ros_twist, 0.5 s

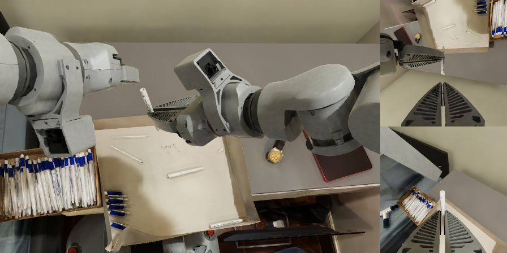R 610 -30 322, 36 47 -80, 66 -74 -14, 8. L 646 13 404, 40 -49 -77, 19 87 -46, 3. Camera 372 27 881, 34 -19 -92, -14 -98 15

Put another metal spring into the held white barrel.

right_twist: {linear: {x: 0.000, y: 0.000, z: 0.000}, angular: {x: 0.00, y: 0.00, z: 0.00}}
right_gripper: {position: 0.005}
left_twist: {linear: {x: 0.000, y: -0.007, z: -0.007}, angular: {x: 0.03, y: -0.03, z: -0.02}}
left_gripper: {position: 0.002}
